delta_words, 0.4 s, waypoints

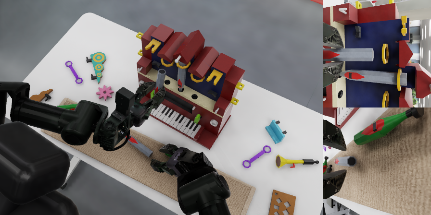R -16 1151 459, -55 71 45, -63 1 -78, 40. L -9 997 637, 56 23 80, 82 -1 -57, 24. Camera 1204, 0 87 49, 100 0 0

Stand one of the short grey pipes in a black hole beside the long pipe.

R right 1 tipaway 0 open 1 L left 1 down 2 away 6 ccw 3 tipleft 1 close 11
